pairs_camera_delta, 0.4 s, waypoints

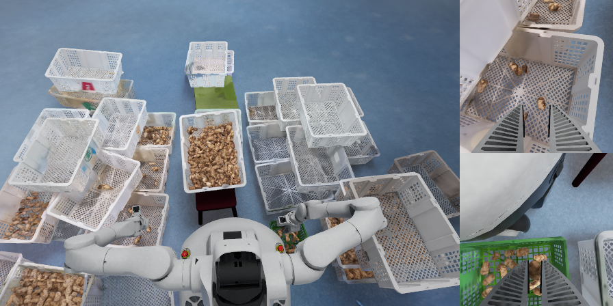R 318 456 1436, -17 54 83, -12 -84 52, 20. L -527 411 1432, -23 21 95, 96 -9 25, 41. Camera 1659, 0 -54 -84

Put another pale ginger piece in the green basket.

R: position x=+37 y=+82 z=+79 rotation rx=-1.1 ry=-1.9 rz=-3.8 grip=-20 | L: position x=+0 y=+0 z=+0 rotation rx=+0.0 ry=+0.0 rz=+0.1 grip=+1
